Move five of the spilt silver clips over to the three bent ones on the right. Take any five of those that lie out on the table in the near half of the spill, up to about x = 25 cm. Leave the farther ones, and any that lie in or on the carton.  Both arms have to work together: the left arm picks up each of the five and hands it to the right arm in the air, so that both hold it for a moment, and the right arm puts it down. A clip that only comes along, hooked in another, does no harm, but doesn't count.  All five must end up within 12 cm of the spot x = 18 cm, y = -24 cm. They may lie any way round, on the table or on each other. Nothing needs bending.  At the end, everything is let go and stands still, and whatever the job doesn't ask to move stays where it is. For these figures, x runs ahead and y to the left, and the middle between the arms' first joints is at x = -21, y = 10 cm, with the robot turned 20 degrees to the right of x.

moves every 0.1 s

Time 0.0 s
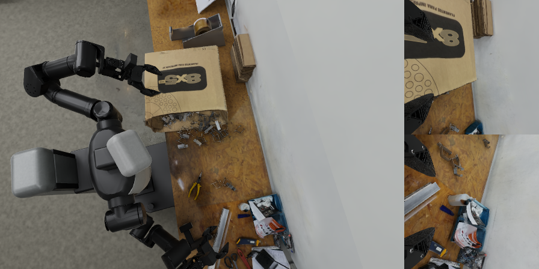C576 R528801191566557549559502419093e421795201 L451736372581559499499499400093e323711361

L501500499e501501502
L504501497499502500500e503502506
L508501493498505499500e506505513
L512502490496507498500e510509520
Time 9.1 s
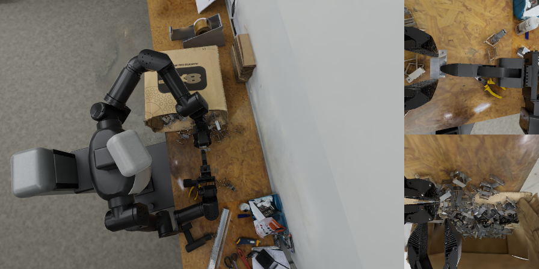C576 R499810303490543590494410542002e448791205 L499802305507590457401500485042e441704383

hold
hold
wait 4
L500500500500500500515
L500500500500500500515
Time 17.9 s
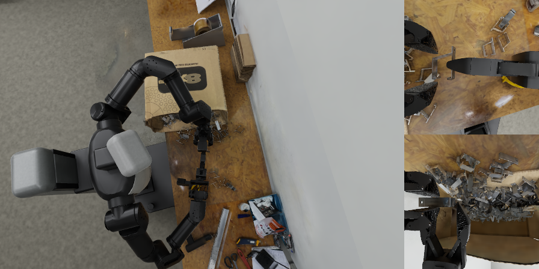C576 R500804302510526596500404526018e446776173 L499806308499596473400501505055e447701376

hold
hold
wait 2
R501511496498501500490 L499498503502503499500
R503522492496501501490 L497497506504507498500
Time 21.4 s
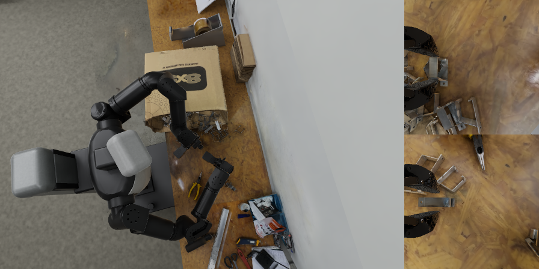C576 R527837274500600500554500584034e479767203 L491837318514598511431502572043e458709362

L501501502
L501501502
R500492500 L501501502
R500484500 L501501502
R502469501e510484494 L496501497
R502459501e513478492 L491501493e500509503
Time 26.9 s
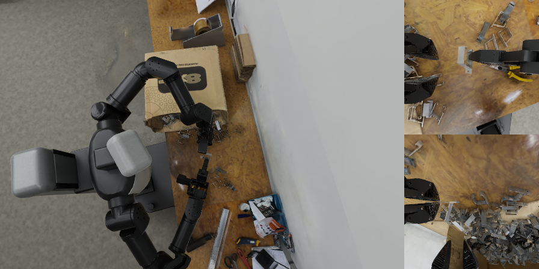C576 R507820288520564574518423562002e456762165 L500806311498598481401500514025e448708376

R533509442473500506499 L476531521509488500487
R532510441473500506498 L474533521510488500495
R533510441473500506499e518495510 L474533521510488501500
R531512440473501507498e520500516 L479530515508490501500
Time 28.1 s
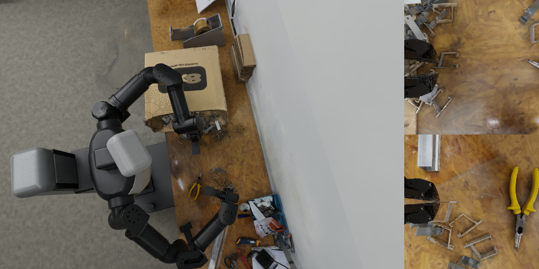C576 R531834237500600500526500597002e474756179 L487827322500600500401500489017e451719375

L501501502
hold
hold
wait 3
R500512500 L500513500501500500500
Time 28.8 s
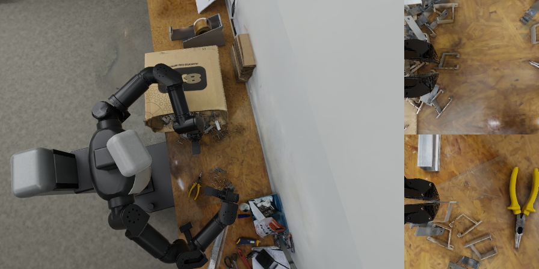C576 R531834237500600500526500597002e475756179 L488828323501600500401501489017e451719375

R500523500 L500525499
R498524499 L497531499502500501500
R499519499 L498531499
R500510500 L499524499
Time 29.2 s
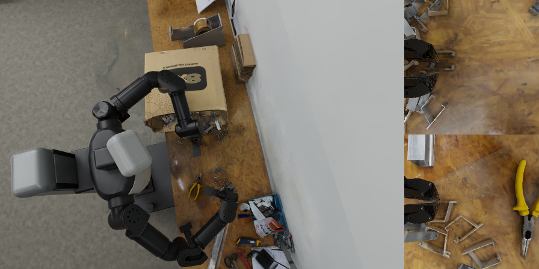C576 R531842237500600500526500597002e475758181 L487839323500600502401501489017e453726372

R499504500 L498518500
R499501500500500500516 L500509499500500500484
R499501500500500500516 L500503499500500500484
R499501500500500500514 L500500499500501500490
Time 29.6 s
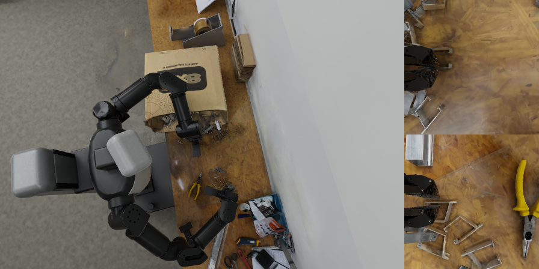C576 R531843237500600500526500597013e474759181 L487842323500600502401500488002e454728371

R500500501500500500506
hold
hold
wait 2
R500492500
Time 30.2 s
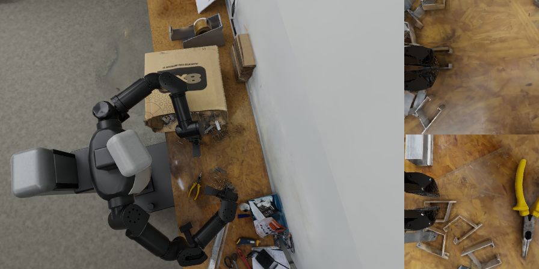C576 R531842237500600500526500597017e474758181 L487842323500600502401500489001e454728371

R500485500
R501472500 L504489497
R502464500 L507479495
R496459516511500496517 L508460495
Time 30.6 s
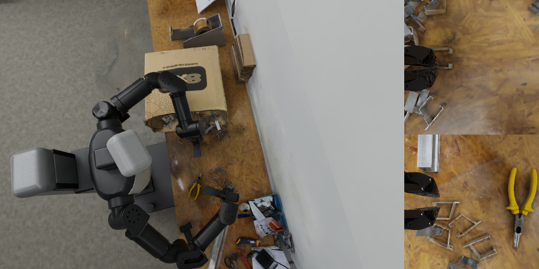C576 R530831238500600503526497597019e473756177 L488837322499600503401499489001e454724371

R488458531521500493517 L505448496499499499500
R478466539527500492513 L511444485493496500500
R474473545531499491505 L516446473488494502500e495471504
R471478545532499491500 L521452466485492503500e497478500
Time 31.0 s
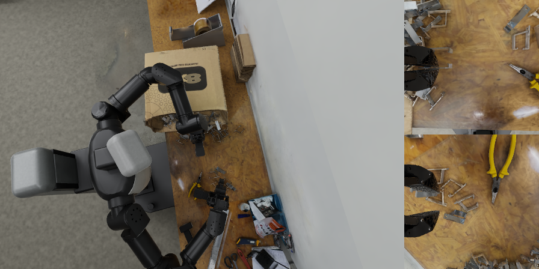C576 R523817257512589543523455586033e463751164 L490817314495599491401494484001e452714373

R472478545532500491500 L524457465485491503500
R470479545532500492500 L520468472487492503500
R469479545532499492500 L515475477490494502500
R470481542530499492500 L508487489495496501500
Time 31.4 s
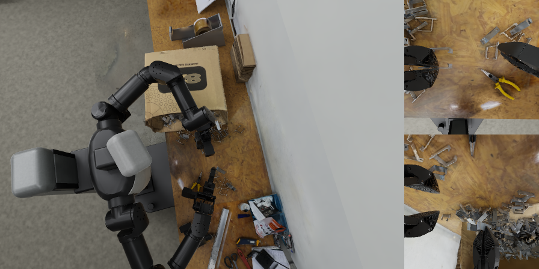C576 R513806276522556580514417554033e453749156 L497805304493597475404487477001e452711372

R472482541529500493500e480523501 L504495495
R478487533522500495500e483527506
R483491525517500497500
R493494512509500498500
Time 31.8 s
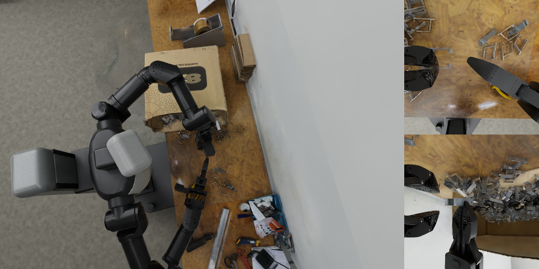C576 R505800289525528593507404527033e447757157 L497804303493596474404487476001e452711372

R497501502
R501501499
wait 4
R504503508
R507506517499499499500
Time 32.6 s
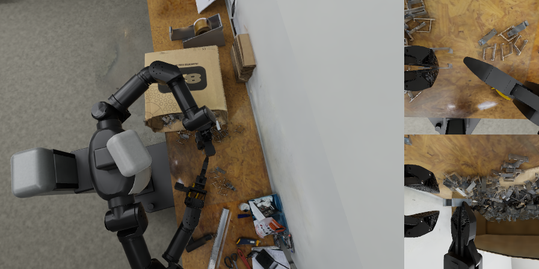C576 R505801291525528593507404527033e447760159 L497804303493596474404487476001e453711372

R506506523
R507506524
R505505519
R504503514
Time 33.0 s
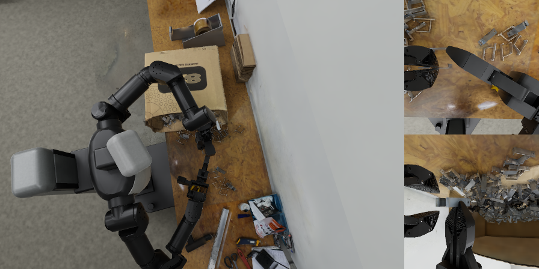C576 R508804299525528593506404527033e450767166 L497804303493596474404487476001e453711372

R502502507499499500466
R499501503499499500466
R500500500500500500475
R499500500500500500482
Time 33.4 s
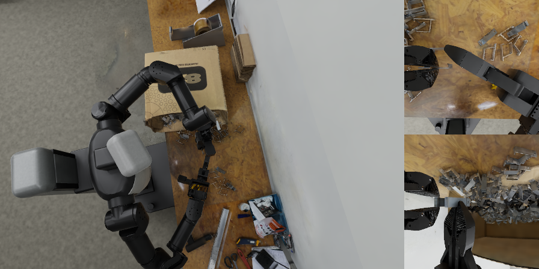C576 R508804300524529593506404528018e450768167 L497804303493596474404487476002e453711372

R499500500500500500482
R499500500500500500482
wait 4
L500500500500500500516
L500500500500500500516
L500500501500500500513
L500500501500500500505
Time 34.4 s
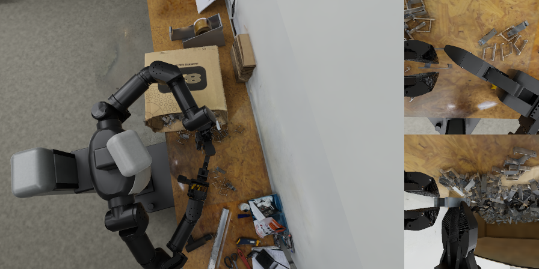C576 R508804300524529593506404528018e450768167 L497804303493596474404487476015e452711372

hold
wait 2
R502512496497500501490 L492499505503506499500
R505524492494500502490 L484499510505512497500
R519527485480500506490 L468512515510521495540
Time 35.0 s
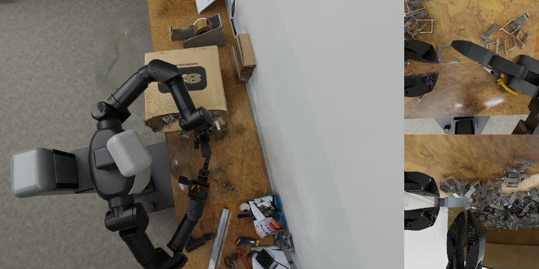C576 R509811297523539589509408537018e452768168 L493805306494598480401491487020e451709373

R531521483469500510490 L456525519514526494540
R541508484467500509490 L445533519515530495540
R541509485466500509490 L446534520515532494536
R541510485465500510490 L446534520516531495525
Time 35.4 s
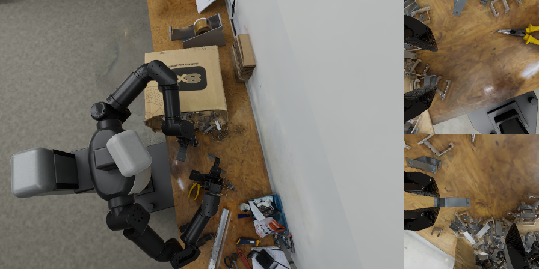C576 R522820289513580558521440578018e468765181 L475817313501600502404500527068e452706371

R541510486465500510490 L447534521516530495515
R540511486465500510490 L460531516512523496505
R539512485465500510490 L468530513509516499500
R531513489474500507490 L484517507504508500500
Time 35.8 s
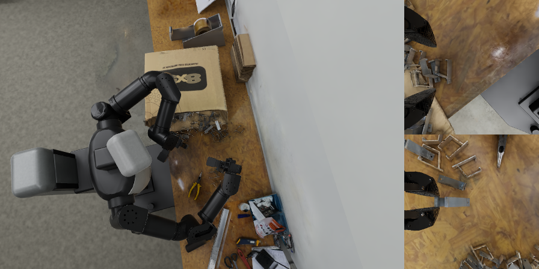C576 R536826283500599513525487596018e485758207 L461828319509598516415499553077e458709363

R523515492482500505490 L491506503501503501500
R512511493490501503490 L500500500
R505503498496501501490
hold
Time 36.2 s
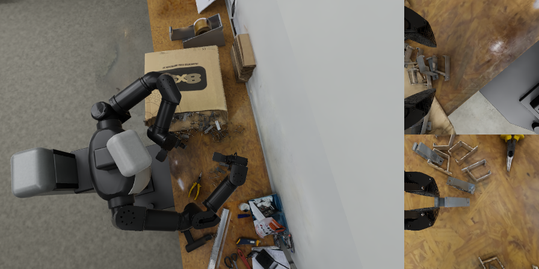C576 R540829281496600501526500597018e489754219 L460829319509598516416498554077e458710362

hold
hold
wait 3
R500511500 L500513502
R500522500 L501525505499499499500
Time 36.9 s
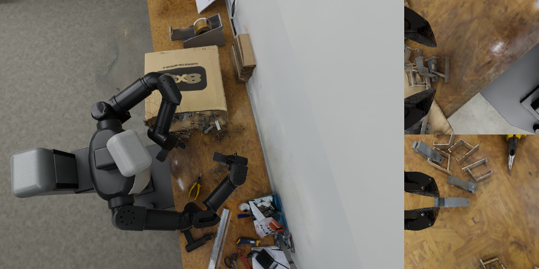C576 R541832281497600501526500597018e489754220 L461832319510598516416500554077e458712362

R498524499 L499532507
R498519499 L499531507499499500500
R499510500 L500525505
R499504500 L499519505
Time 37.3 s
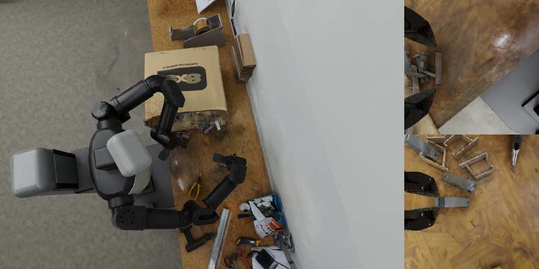C576 R540838281496600500526501597018e488756222 L461842321510598515415501553077e459719363

R500501500501500500517 L500510502500499501460
R500501501501500500517 L499503501500500501460
R500501500500500500515 L500500500500500500460
R500500500500500500506 L500500500500500500460
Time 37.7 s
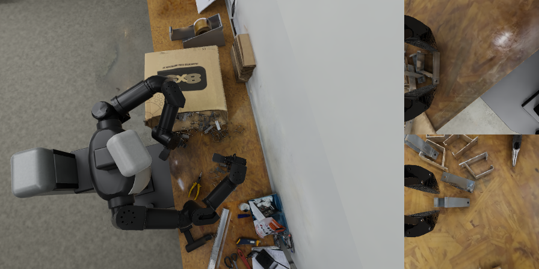C576 R540838281496600501526500597033e488756222 L462844322510598515415501553063e459720362

L500500500500500500460
L499501500500500500460
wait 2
R500492500
R501484500
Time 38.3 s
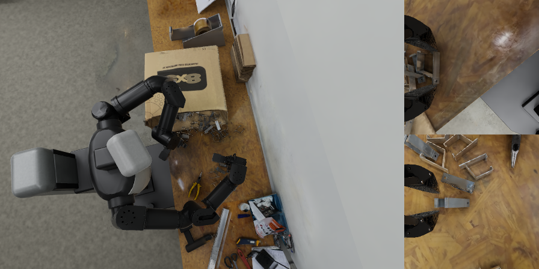C576 R540836281496600501526500597033e488755220 L462844322510598514415501553063e459719363

R502470501 L500488496
R502460501e507485487 L501476492e498490503
R486456506513500495500e496497447 L507456490499500500490e493472509
R469458508524500491500 L510444492497499500490
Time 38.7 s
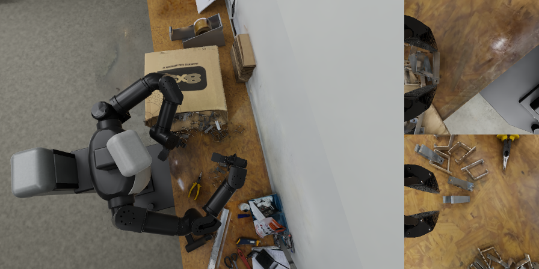C576 R538821283500599512527489596033e487753208 L461832320507599515415498553063e457713365

R451465509532500490500e461521407 L531447484491495501490
R444469512535499489500e450518413 L548457476486491504490
R443474510534499489500 L563463475484487504490
R445476509533500489500 L564467475484486504490
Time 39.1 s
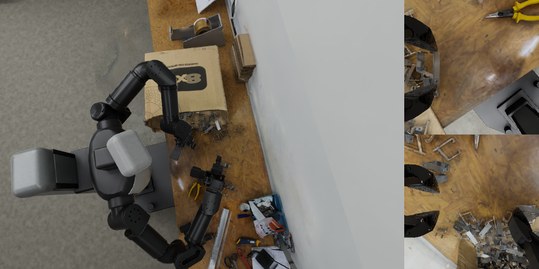C576 R519807288515579559521439577033e470758175 L478816311499600496409500542063e450702372

R447478508532500490500 L561470475484487505490
R448480507530500492500 L557472475484488505490
R458486504523500494500 L546478481488490504490
R467491503516500496500 L535483485491493503490e506504494
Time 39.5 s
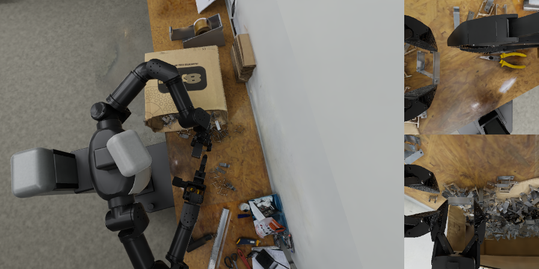C576 R501798291523548585512412546033e453753158 L497806302493597477404500528063e450705373

R483497501508500498500 L518491490495497502490
R493502500 L508496497
hold
hold
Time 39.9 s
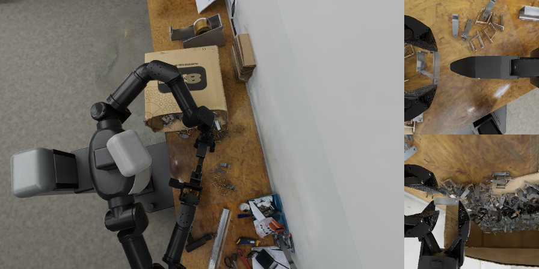C576 R498798292524544587511410542033e451753157 L500805301493596474403500526063e451705372

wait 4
R502505508500501500500
R504509516500503500500
R505511521
R505511523
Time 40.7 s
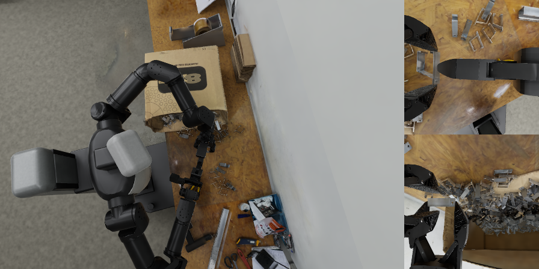C576 R500802298526544586512410542033e452760162 L500805301493596474403500526063e451705372

R506509517
R505506512
R503503506500501500466
R501500502500501500466
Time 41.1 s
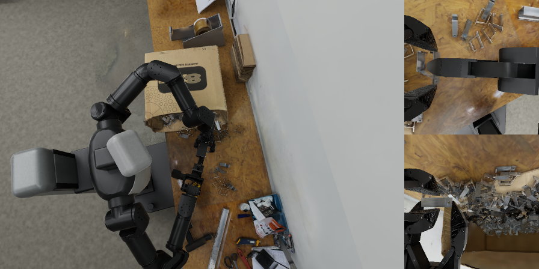C576 R501804302526543586512410542021e453765166 L500805301493596474404500526063e451705372

R500500500500500500475
R499500500500500500482
R499500500500500500482
R499500500500500500482
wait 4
L501500500500500499515
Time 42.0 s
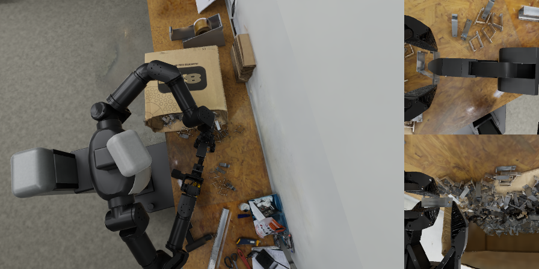C576 R501804302527543586512410541018e453765166 L500805301493596474404500526063e451705372

L501500500500500499515
L500500501500500500514
L499500501500500500507
hold
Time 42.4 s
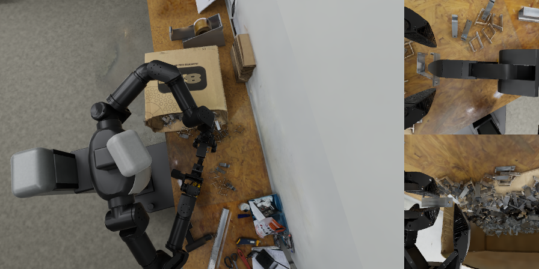C576 R501804302526543586512410541018e453765166 L500805301493596474403501526077e451705372

hold
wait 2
R503511495497500500490 L500492503
R506523490495500501490 L501484505
R526526478483500505490 L494479514
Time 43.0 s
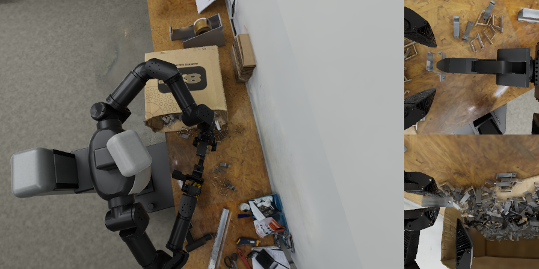C576 R502811299524551583515414549018e455765167 L500801303494596474403501526077e449703374

R544523469471500509490 L486478521
R561510468467500508490 L478484527
R563509469466499508490 L475490529
R563511468465499508490 L477494524
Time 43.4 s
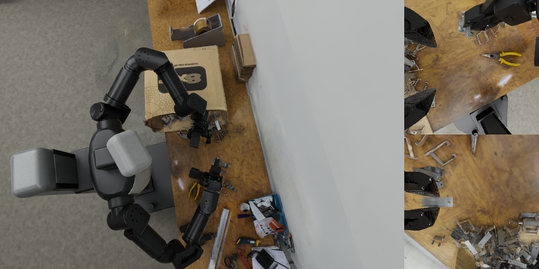C576 R522819285513587548523451584018e471761181 L492795312494596474403501526077e439699383

R562512468465500509490e550487565 L482495518
R558517470467500509490e545483572 L490498509
R554522472470501509490 L496500503
R535527480480501505490
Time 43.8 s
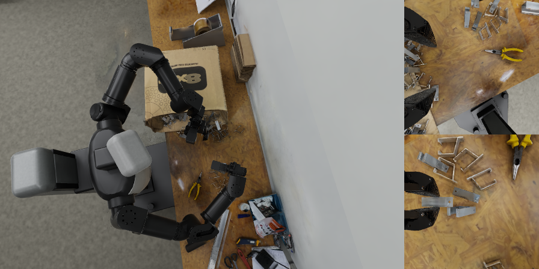C576 R543828273501600506525494597018e487755207 L489794316494596474403501526077e435699386

R519530489490501502490
R506526495496501501490
R502518497
R501508499
